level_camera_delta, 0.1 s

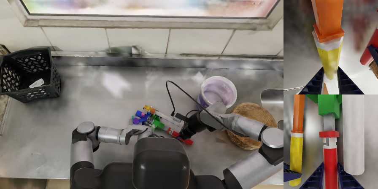R 214 1154 265, -44 89 -11, 48 34 81, 26. L 192 1158 173, 57 82 -4, 58 -37 73, 26. Camera 1181, 1 92 40, 100 -1 0

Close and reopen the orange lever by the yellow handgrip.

R502501507498495500474 L476502480502513500474
